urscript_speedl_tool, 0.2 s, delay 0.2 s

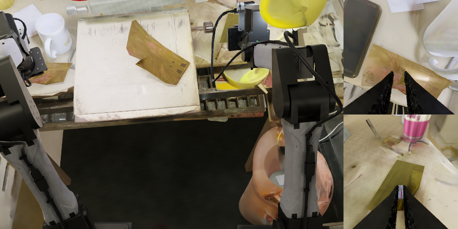R 182 838 718, -10 60 80, 99 1 12, 12. L -417 819 573, -18 90 40, 92 1 39, 26. Camera 854, -2 89 46, 100 2 0

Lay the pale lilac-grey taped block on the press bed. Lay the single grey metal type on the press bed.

speedl(in_tool([0.005, -0.011, -0.038, 0.00, 0.00, 0.00]), a=5) # right
rq_move(255) # right
speedl(in_tool([-0.001, -0.001, 0.001, 0.00, 0.01, 0.00]), a=5) # left
rq_move(173) # left
